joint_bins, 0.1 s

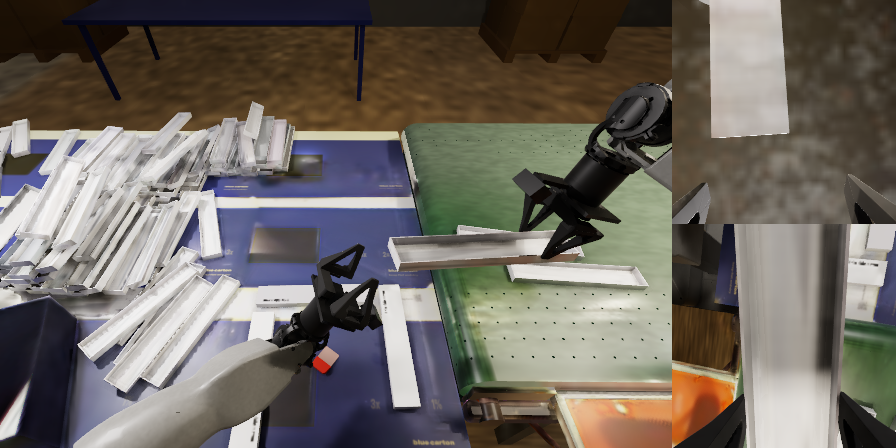R joints -56 -65 52 108 -4 -31 97, 501 -263 382, -15 31 -94, 98 16 -10, 54. L joints 20 41 -57 -101 -97 48 -45, 469 15 358, 29 -58 76, 96 21 -20, 81. Torso joints -310. Base. Camera 156 59 786, 69 0 -73, 0 -100 0

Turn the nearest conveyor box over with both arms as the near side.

118 129 136 129 123 122 128 139 123 121 140 131 129 125 115 231 128 128 128 128
